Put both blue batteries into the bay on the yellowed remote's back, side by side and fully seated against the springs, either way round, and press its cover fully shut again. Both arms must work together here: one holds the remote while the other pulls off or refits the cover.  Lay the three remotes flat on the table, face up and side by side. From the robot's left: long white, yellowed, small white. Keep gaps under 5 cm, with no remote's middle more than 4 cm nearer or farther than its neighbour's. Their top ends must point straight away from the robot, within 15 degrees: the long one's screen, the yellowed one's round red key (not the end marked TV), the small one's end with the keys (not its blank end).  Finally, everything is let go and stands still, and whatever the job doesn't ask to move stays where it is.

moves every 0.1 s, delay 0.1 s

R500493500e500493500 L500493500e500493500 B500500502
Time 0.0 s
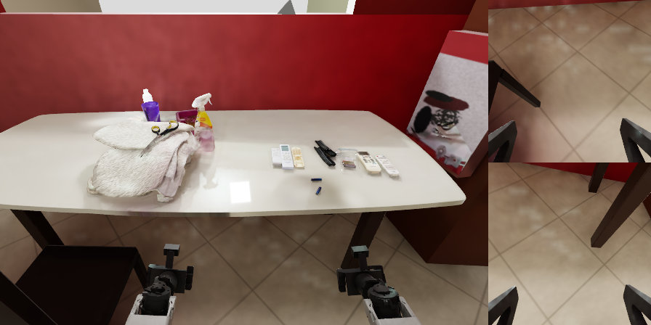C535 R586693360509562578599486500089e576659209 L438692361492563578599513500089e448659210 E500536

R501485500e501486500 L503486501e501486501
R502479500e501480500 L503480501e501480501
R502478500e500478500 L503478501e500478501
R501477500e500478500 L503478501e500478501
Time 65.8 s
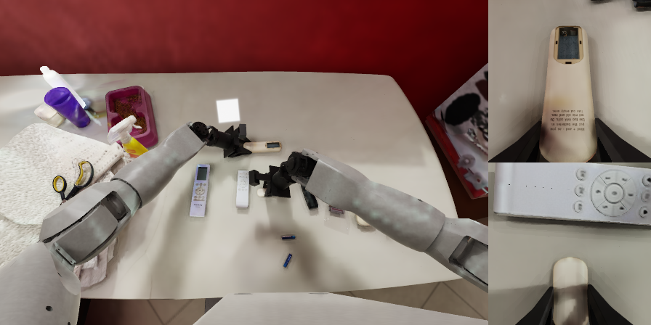C565 R514701317461592495496503600028e616627251 L501701361582557508506505400044e419624266 E500565

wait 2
R500499500500500500514
R500500500500500500511
R501500500500500500508
hold
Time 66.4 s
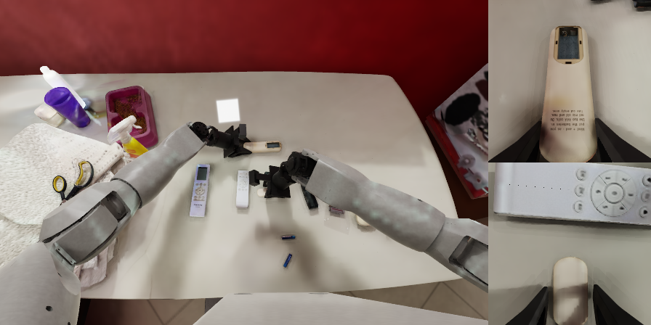C565 R514701317461592495496503600037e616627251 L501701361582557508506505400044e419624266 E500565

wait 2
R504475497
R508451494500500502500
R514460483500500504489
R520483476501501504489
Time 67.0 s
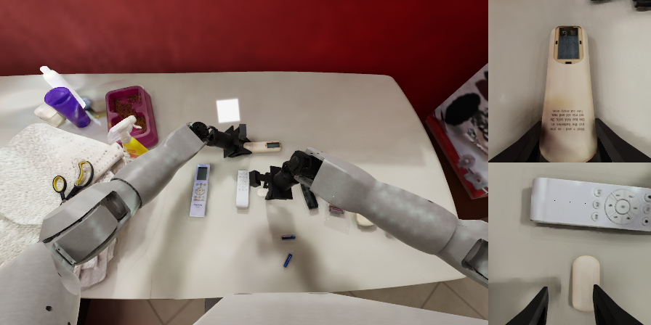C565 R514691314458591495495503600035e620625249 L501701361582557508506505400044e419624266 E500565

R520500465500501503494
R513506462497500502500
R512502467498501503500
R512498470500501505500
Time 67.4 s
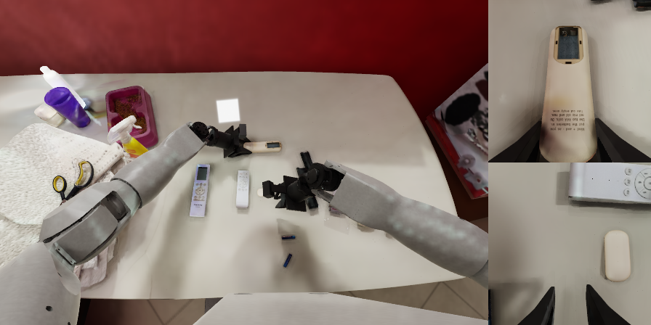C565 R521690303455589496497503600026e630622239 L501701361582557508506505400044e419624266 E500565

R517497468501501505500
R516502474
R514504469498500502500
R512499469500500505500
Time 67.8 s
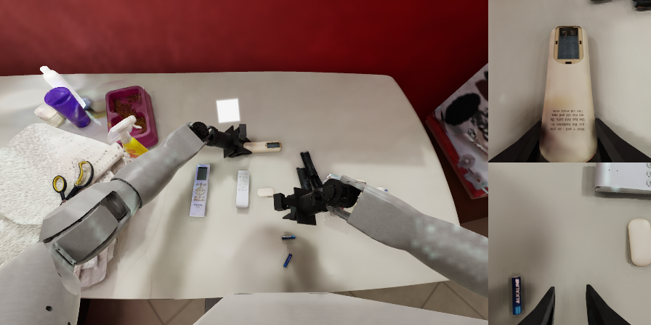C565 R527688294450587498498501600026e638618229 L501701361582557508506505400044e419624266 E500565

R515498467500500505500e519486468
R517503471499501502500e515487474
R511507477499501502500
R506508482
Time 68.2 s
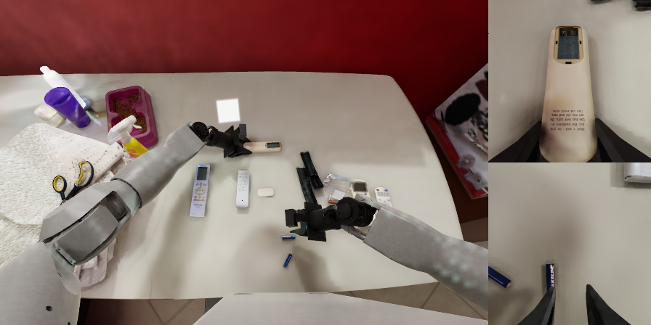C565 R532689284445584500499500600026e644614220 L501701361582557508506505400044e419624266 E500565

R505506486499500502500
R505505489
R505505491
R504503494
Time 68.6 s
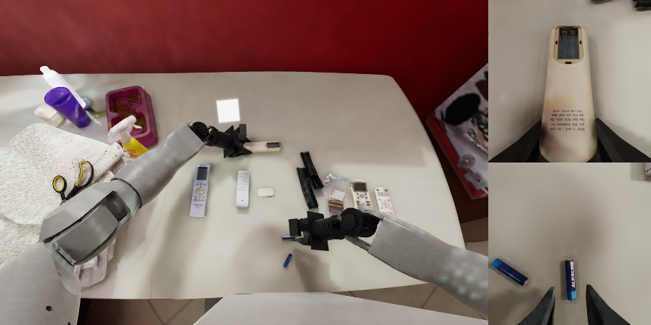C565 R533691279443582499499500600026e646613216 L501701361582557508506505400044e419624266 E500565

R501504497
R500506498
R498506499
R499507499
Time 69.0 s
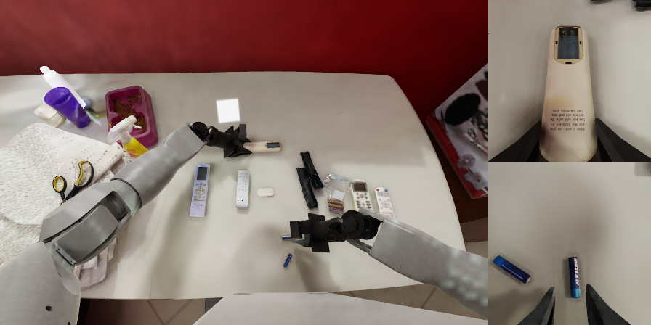C565 R534693278443582499499500600026e646612215 L501701361582557508506505400044e419624266 E500565

R499503499
hold
hold
hold
